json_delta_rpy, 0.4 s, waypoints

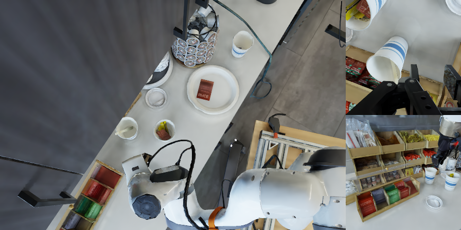R 535 58 230, 26 -33 -91, 17 94 -29, 35. Camera 393 120 1389, 6 -22 -97, -96 -27 0

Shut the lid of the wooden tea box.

{"arm": {"position": {"x": 108.9, "y": 139.5, "z": 15.1}, "rotation": {"roll": 11.6, "pitch": -2.7, "yaw": -2.9}}}
